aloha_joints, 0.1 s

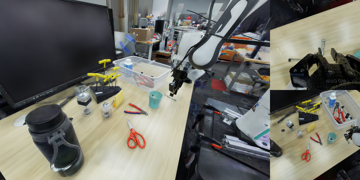R joints -11 6 6 -158 2 165 6, 389 -33 45, 0 0 -100, 25 97 0, 35. Camera 303 578 420, 43 -72 -54, -83 -55 6
[-0.183, 0.108, 0.103, -2.756, 0.036, 2.881, 0.108, 0.40]

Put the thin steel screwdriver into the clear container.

[-0.190, 0.170, 0.102, -2.735, 0.028, 2.909, 0.066, 0.41]
